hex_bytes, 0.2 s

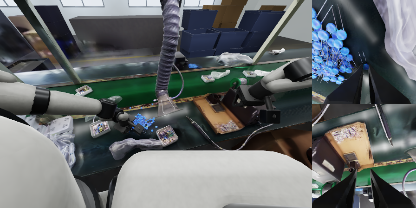R 355 303 291, 0 96 29, -100 0 2, 26. L -158 516 280, -1 100 0, -47 -1 -88, 10. Base. Camera 529, 0 72 69, 100 -1 0

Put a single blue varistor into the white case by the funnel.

800800800800800800B5C7F48047648007F1802F41800800800
